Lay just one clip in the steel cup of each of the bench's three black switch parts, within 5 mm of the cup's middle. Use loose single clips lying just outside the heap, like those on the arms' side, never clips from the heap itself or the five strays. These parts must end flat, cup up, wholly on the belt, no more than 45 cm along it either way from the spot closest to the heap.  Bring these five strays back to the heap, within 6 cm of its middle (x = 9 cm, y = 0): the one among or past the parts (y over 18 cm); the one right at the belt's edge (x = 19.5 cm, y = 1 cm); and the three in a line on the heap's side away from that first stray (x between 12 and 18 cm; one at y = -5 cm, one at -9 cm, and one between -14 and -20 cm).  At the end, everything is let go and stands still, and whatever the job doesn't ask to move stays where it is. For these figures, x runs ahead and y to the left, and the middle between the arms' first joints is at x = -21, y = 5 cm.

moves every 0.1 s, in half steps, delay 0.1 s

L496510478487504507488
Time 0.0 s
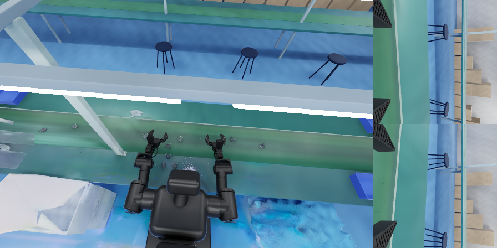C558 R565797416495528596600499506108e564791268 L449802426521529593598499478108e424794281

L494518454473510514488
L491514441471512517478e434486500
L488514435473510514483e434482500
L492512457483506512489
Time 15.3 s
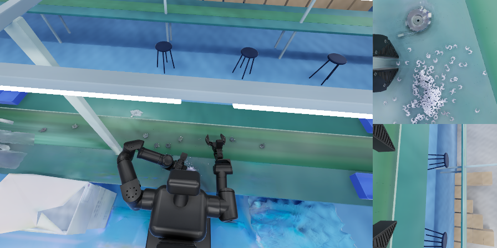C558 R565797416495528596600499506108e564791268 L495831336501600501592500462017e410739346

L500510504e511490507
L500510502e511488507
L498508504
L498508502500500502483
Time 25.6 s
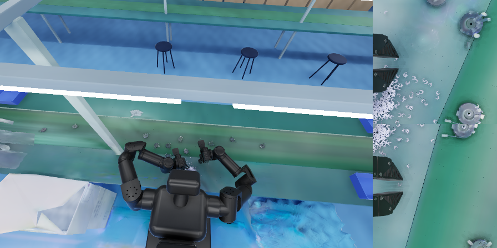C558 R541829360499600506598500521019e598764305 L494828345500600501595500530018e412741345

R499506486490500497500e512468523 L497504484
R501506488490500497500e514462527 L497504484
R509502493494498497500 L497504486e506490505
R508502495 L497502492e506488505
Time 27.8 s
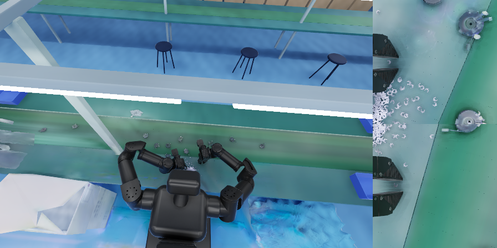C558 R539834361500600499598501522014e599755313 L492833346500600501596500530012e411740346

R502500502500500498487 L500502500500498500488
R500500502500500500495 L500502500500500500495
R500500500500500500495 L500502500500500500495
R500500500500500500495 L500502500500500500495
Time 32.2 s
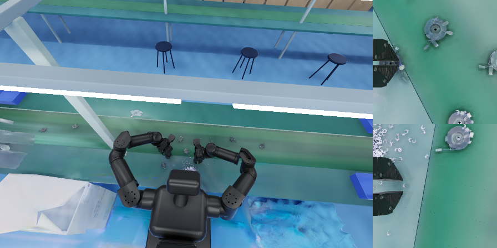C558 R530831360500600499599500511018e598740323 L466830376500600501583501444005e402723345

L500504498
L498502498498500500540
Re499488506 L498502496498500500540
Re499488506 L500502498500500500540
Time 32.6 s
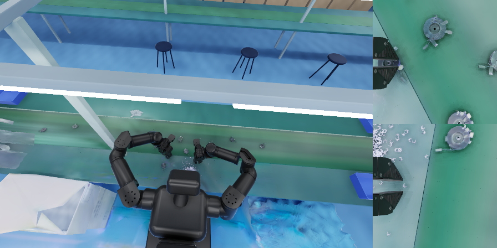C558 R530831360500600499599500511018e598739323 L466831376500600501583500444029e403723345

L500502498500500500540
L494504495500500500529
L485508491500500500519
L489516493500500500508
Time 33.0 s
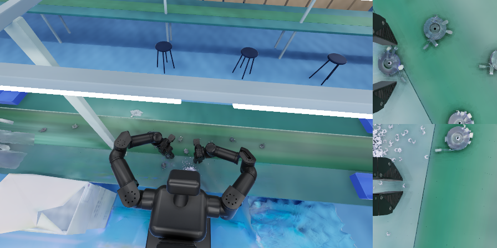C558 R530831360500600499599500511018e598738324 L465831376500600501583501444068e402724345

L496522496
R499504506 L498516496498500500491
R497508512 L498508498498500500490
R499510514 L500504498500500500492
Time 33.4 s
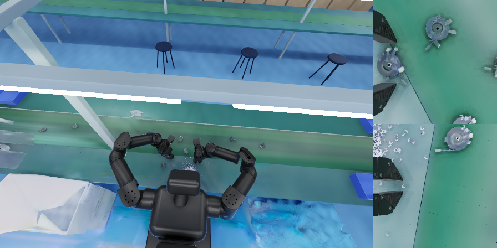C558 R530832361500600499599500511018e597738324 L465833375500600501583500444064e402725344

R501510512 L500504498
R501510510 L498504498
R501510506 L498502498498500500493
R500512504 L498502498498500500493
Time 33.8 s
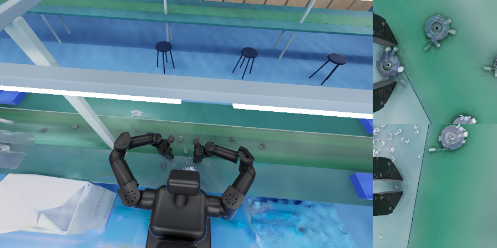C558 R529833363500600500599500511018e596739325 L465834375500600501583500444060e402725344

R502510500500498500482 L500500500500500500487
R502506500500498500482 L500500498500500500490
R502502500500500500488 L500500498500500500491
R502502500500500500495 L500500498500500500491
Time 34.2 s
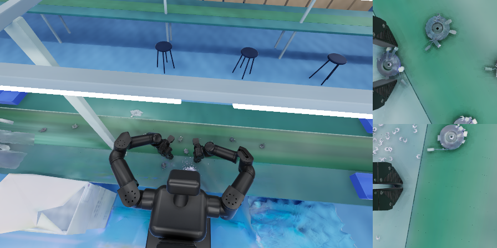C558 R529834364500600500599500512006e595739325 L465834375500600501583501444056e402725344

R502502500500500500495
R502502500500500498495
L500484498
L500466498
L524464520502490500490
L551470536502480500490
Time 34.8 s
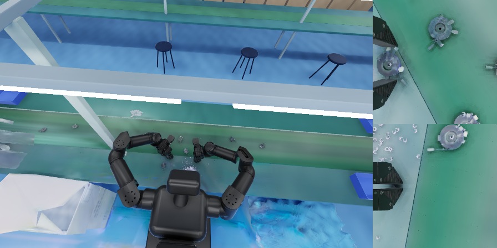C558 R529834364500600500599500512006e595739325 L466830375500600500584500446056e403723345

L545482532502486500490
L543492534502488500490
L552500540502484500490
L566504541502482500490
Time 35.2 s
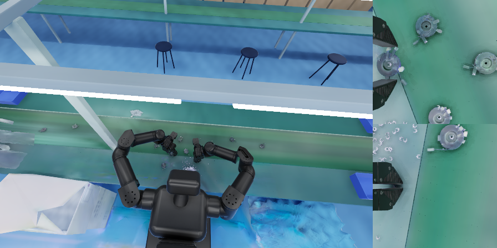C558 R529834364500600500599500512006e595739325 L476828381500600500590500456056e410723348

R502488500 L551514536502478500490
R502476500 L541522529500476500490
R490470475 L519526514500486500490
R480472450 L508522505e506526499
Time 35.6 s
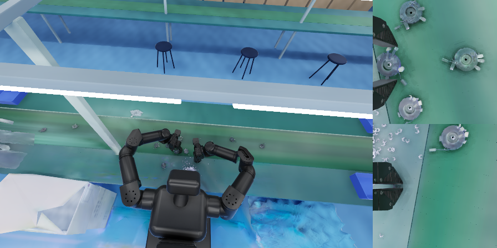C558 R529831362501600500599499511006e596739325 L484832386500600500595500468056e417727350

R482484457 L500512504e500518498
R482496455 L500504502
R479500446 L501500506
R474502434 L501502506
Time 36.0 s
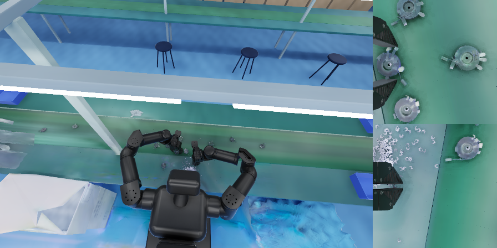C558 R525829352501600500599499511006e598740323 L484834386500600500595500468056e418729350

R481510447 L501500506500498500515
R484518459 L502498504500498500515
R492514477498500500514e498496504 L502498504502500500513
R495508488498500500513e497486508 L502496502502500500506
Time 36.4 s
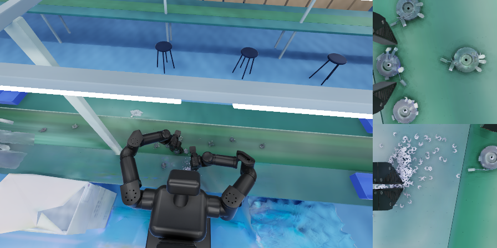C558 R522832343500600499599500512007e598742322 L484834386500600500595500469068e418729350

R500498502502500500511 L502482502
R500494500 L500470504
R500486502 L508466477500502500483
R500482504 L516468448500504500483
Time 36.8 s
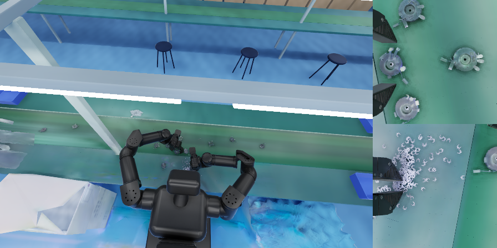C558 R522832343500600499599500512018e598740322 L484830385499600500595501469067e416728350

R500484504 L516480450500504498486
R519484508e512472501 L516486450502504498477
R537482513e524464494 L515490441502502500481
R548480520 L522490426500504500485e479518490
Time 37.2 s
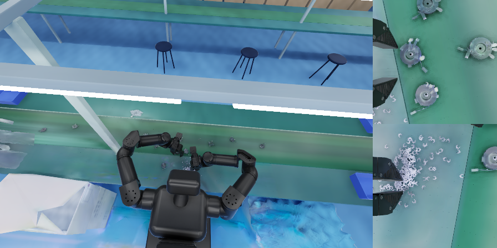C558 R525829344500600499599500512018e600737322 L487827374500600501595501467041e412727349

R529488514 L514494451498504500494e485518493
R537494515 L516498450498504498480
R554496519 L515498442502502500481
R568496526 L520500424500504500485
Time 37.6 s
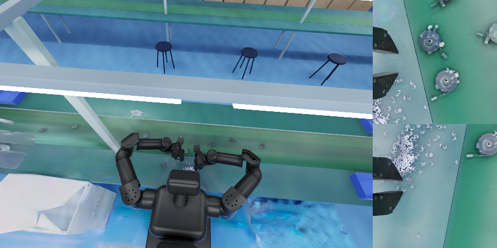C558 R533828347500600499599500512018e605733319 L490827363499600501594501466023e410730347

R544496518 L512502449500504498494
R542500518 L510504453
R546504518 L512508449
R554504521 L513508439498504500500
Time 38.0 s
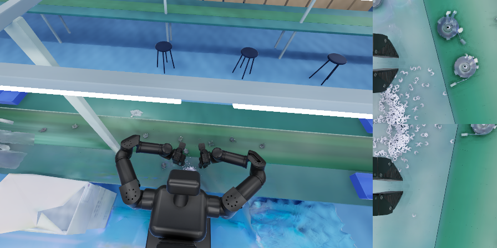C558 R543828351500600499599500512018e609731315 L493827352500600501594500465018e409732347

R542504517 L512508451
R527502512 L507504469
R521502508 L506506473
R521504508 L504506478500502502500
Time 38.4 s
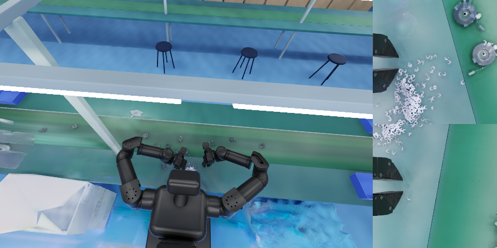C558 R549829353500600499599500512018e611730313 L495828345500600501593500464018e410735347

R521506508 L504508476
R517504507 L504506482500504500500
R513502507 L504506482
R513502507 L505504484
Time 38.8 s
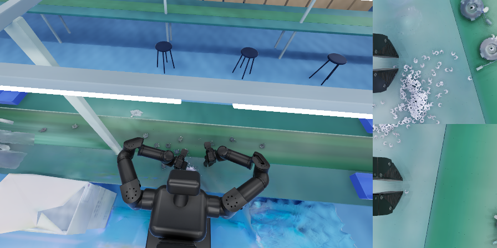C558 R552830354500600499599500512018e612730312 L496829342500600500593500462018e411736347

R515504507 L504504482
R514504505 L503504486e508492505
R508500503 L501504490e508490505
hold
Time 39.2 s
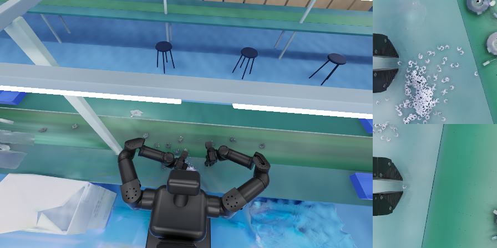C558 R554831354500600499599500512018e613730312 L496830339500600500593500462018e412736347

hold
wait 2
R501504508 L502504502
R499508510 L502508504
R497510512 L503512506
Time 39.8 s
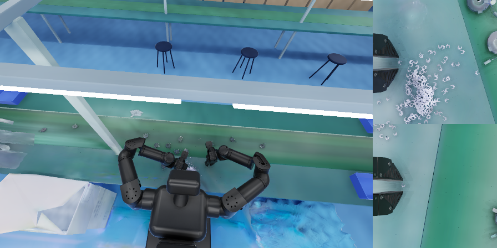C558 R554832356500600500599500511018e612730312 L497831339500600500592500462018e413735348

R497512510 L500512504
R499510508 L500510502
R496510502 L500510504
R496510500 L500512504
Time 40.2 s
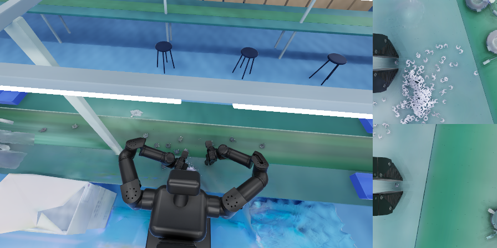C558 R554833358500600500599500511018e611730313 L497832340500600500592500462018e414736348

R498508500498498500482 L498510502500500500481
R498504500500500500482 L498506500500500500481
R498502500500500500488 L498502500500500500488
R498502498500500500495 L498502500500500500494
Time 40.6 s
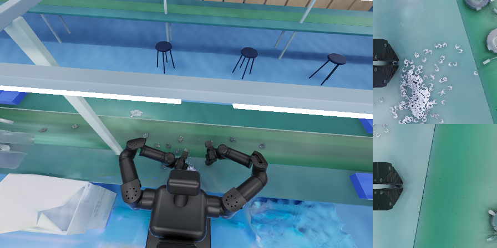C558 R554834358500600499599500512006e611731314 L497833340500600500592500462006e414736348

R500502500500500500495 L498502500500500500494
R500502500500500500495 L498502500500500500494
R500488500 L498488500
R500476500 L498474500
R469472495 L477466508
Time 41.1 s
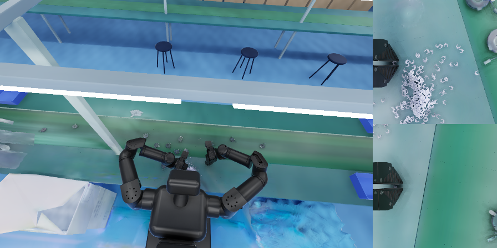C558 R554833357500600499599500512006e610730314 L497832340500600500592500461006e412735347

R441476491 L455466518502496500494
R445484491 L461478515
R445492489 L459486512
R437496487 L445488513500498500494
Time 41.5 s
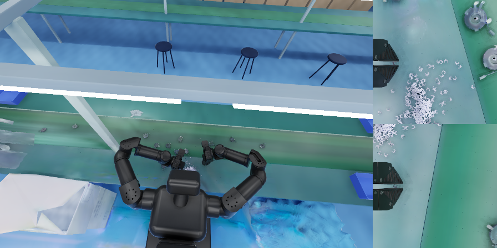C558 R546829356501600499599500511006e608731317 L490827342500600501593500463006e406732345

R422496483 L433490520
R428500484 L433494520500496500494
R430504484e464528523 L429496520
R439504485e467528519 L435498520502496500494
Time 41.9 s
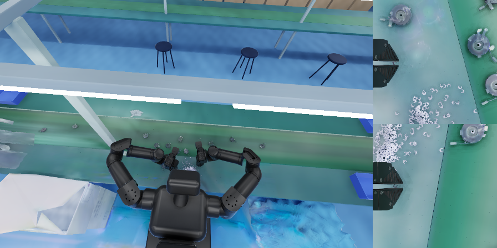C558 R531829353501600500599499511006e602734322 L475826346500600500594500465006e394729339

R451506488 L439502517
R467508493 L445504513500496500494
R477508494 L451504514
R482508498 L461504515
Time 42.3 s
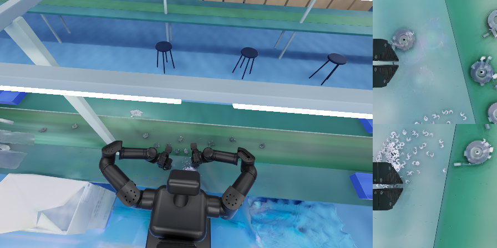C558 R524831351500600499599500512006e597738324 L465826348500600500594500467006e386727333

R488506499 L473502512
R494502501500500500514 L477504508e485508483
R498502500500500500513 L479504508500498500494e487510483
R500502500500500500511 L481504508
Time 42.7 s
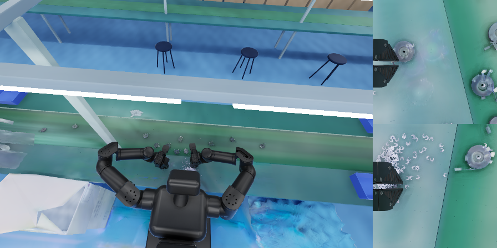C558 R522832351500600499599500512014e596738325 L460827349500600500594500467006e382727330

Re497488506 L485504509502496500494
Re497486506 L485504507
L484504505
L484504503
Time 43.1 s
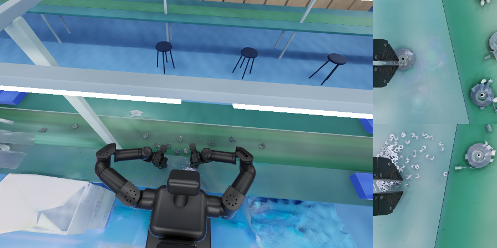C558 R523832351500600499599500512018e596737326 L457828350500600501595500468006e381728328

R496498498 L488504505
L492502505
L496500502
L496500502
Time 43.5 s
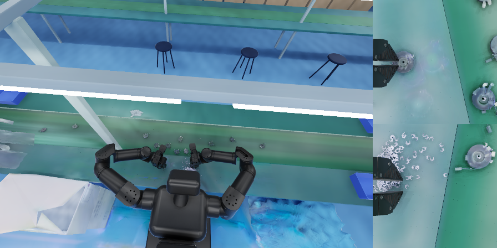C558 R522832351500600499599500512018e596737326 L456828351500600501595500468006e380728327

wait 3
L501506510
L503514516
R500490500 L505514514
R500480500 L504510506
R493480531 L502506502
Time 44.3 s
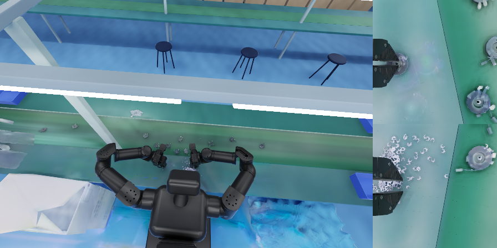C558 R522830350500600499599500512018e595736327 L456830354500600501595500469006e381728328

R485484559 L502504498
R480484568 L502504498
R484488552 L502502498
R487500539 L502502498498500500540
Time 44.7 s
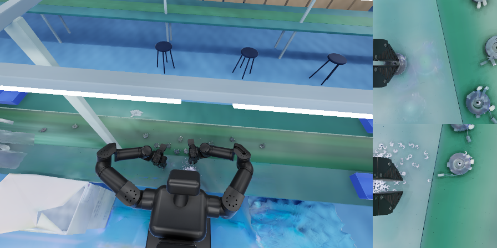C558 R518828361500600499599500512018e590734330 L456831354500600501595500469006e381728328

R491508533 L502502498498500500540
R492510527 L502500498500500500540
R496508522 L502500498500500500525
R497508516 L500500498500500500512
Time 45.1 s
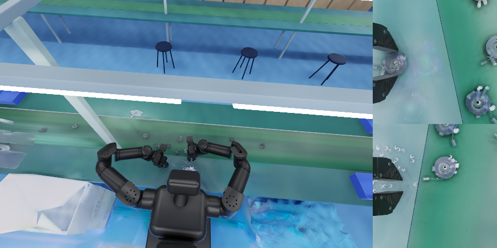C558 R516829366500600499599500512018e586734332 L457831354500600501595500469048e382728329

R497506514 L500500500500500500505
R497506514
R497506514
R499508514
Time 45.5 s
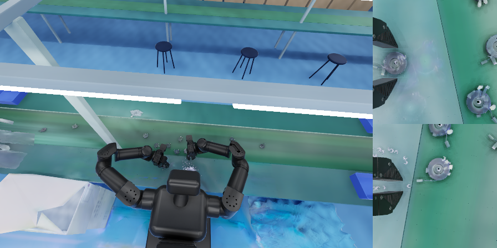C558 R516830369500600499599500512018e584734333 L457831354500600501595500469053e382728329

R499506510
R503502506
R502502502
hold
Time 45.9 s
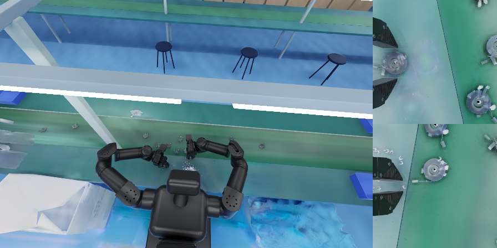C558 R515831370500600499599500512018e582735334 L457831354500600501595500469053e382728329

hold
L501500506
L503500512
L503508510
L504516506
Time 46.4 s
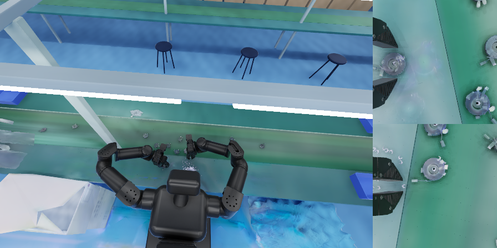C558 R515831370500600499599500512018e582735334 L457831355500600501595500469053e382729329

R500506504 L502514502500500500493
R499510510 L500506498498500500493
R499510512 L500502500500500500494
R499510510
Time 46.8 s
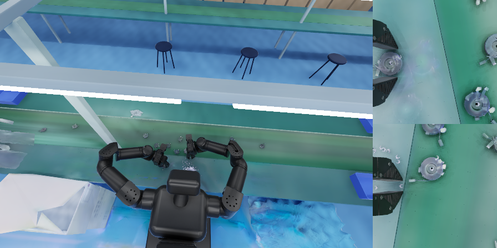C558 R515832372500600499599500512018e581735334 L457833355500600501595500469047e383729330

R501508508
R500510504 L502502498500500500493
R500510504 L502500498500500500493
R500508500500500500483 L500500500500500500487
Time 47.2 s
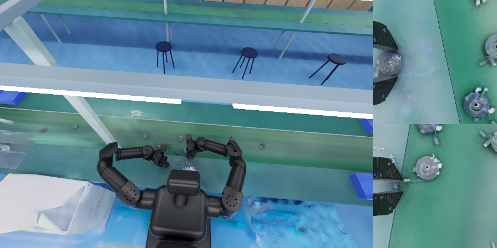C558 R515834373500600499599500512018e580735335 L457833355500600501595500469044e383729330

R500502500500500500483 L500500500500500500490
R500502498500500500488 L500500500500500500491
R502498502 L500500500500500500491
L500502500500500500492
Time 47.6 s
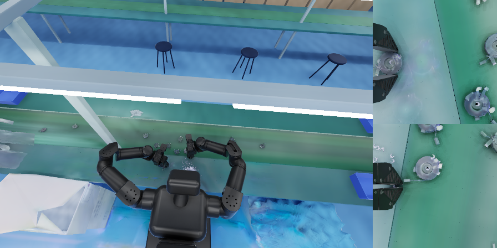C558 R515834373500600499599500512005e580736335 L457833355500600501595500469041e383729330

hold
L500484500
L500466500
L513466531500508500490
L527474560502518500490
L525484558504514500490
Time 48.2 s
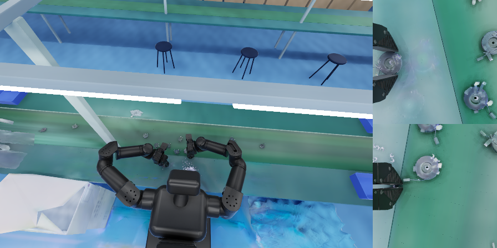C558 R515834373500600499599500512005e580736335 L458829357500600499593500464040e385727332

R500490500 L523488558502512500490
R500482500 L526494564500514500490
R498478500 L533490579504514500490
R498486500 L519492553504508500490
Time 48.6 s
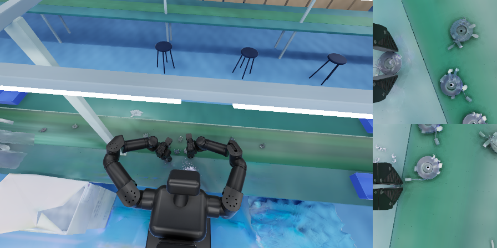C558 R516831373500600499599500512005e581735335 L465828369500600500588500453040e395725340

R500490482 L520494550502508500490e536506521
R505488461 L525496560500514500490e553508530
R506486449 L536496573502516500490
R501492466 L520496548502508500490
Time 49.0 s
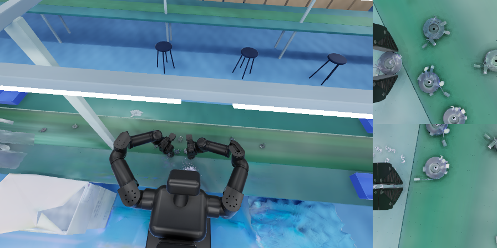C558 R517829367500600500599500512005e585734333 L470827380500600500583500444040e405725346

R502500458 L520498546502506500490
R507504443 L525502558500512500490
R510506427 L538500571500516500490
R506504453 L520498546502508500490
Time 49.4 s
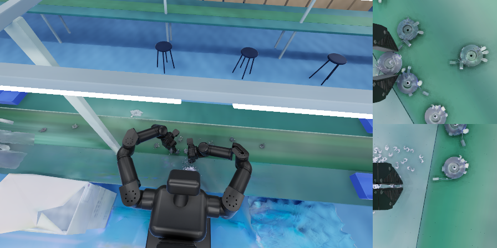C558 R518829357500600500599500511005e590735330 L475828390500600500577500436040e417725350

R503510468 L520500544502508500490
R504516474 L523506558500516500490
R503516470 L531502554500514500490
R501512484498500500514 L520508542500514500490
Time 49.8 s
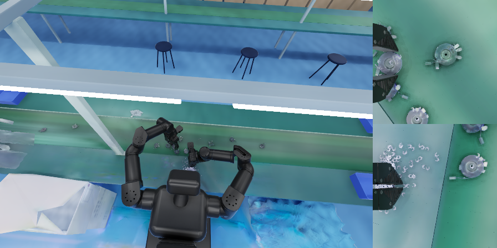C558 R518831351500600499599500512005e593737328 L481828399500600500571500429040e431725352

R500508496500500500514 L512516543502520500490
R500504500500500500512 L510520527502514500490
R498500498500500500505 L501520510
R498486498 L492516503
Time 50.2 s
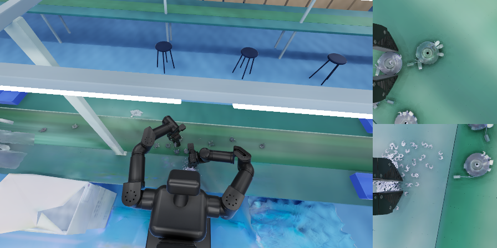C558 R519831351500600499599500512017e594737327 L482832404500600501564500423040e440726353

R498472498 L498510502
R520460502500500500523 L500504504500500500514
R543454504500500500523e539458485 L500502502500500500514
R563462509502500500540e548458474 L498498502500498500512
